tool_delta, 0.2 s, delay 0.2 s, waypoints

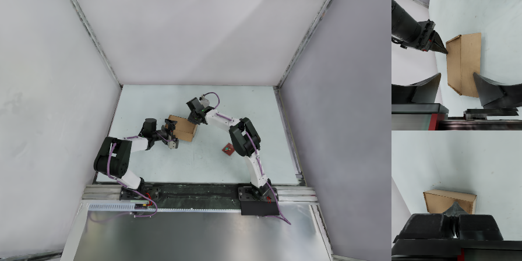R -39 917 605, -22 78 58, 87 43 -25, 0. L -132 908 531, 79 46 41, -18 81 -56, 88. Camera 985, -1 87 50, 100 1 0

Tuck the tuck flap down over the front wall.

R498505503497500500500 L497497505499502500499
